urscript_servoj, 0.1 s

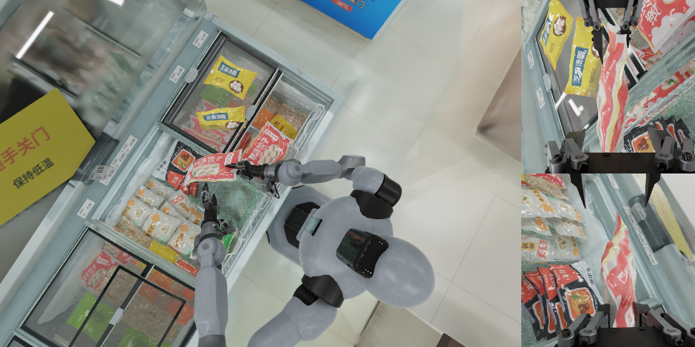R joints -58 71 2 128 -53 -42 -48, 496 -28 510, 82 34 -46, 56 -38 73, 27. L joints -73 -41 126 -119 -24 3 2, 505 90 556, 51 -55 -67, -57 36 -74, 74. Camera 320 21 1627, 4 -9 -99, -85 -52 2
servoj([-1.0201, 1.2387, 0.0377, 2.2259, -0.9202, -0.7267, -0.8422]) # right
rq_move(180) # right
servoj([-1.2827, -0.7156, 2.1947, -2.0691, -0.4235, 0.0538, 0.0413]) # left
rq_move(45) # left

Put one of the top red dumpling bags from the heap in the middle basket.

servoj([-1.0200, 1.2408, 0.0347, 2.2301, -0.9242, -0.7265, -0.8444]) # right
rq_move(255) # right
rq_move(42) # left
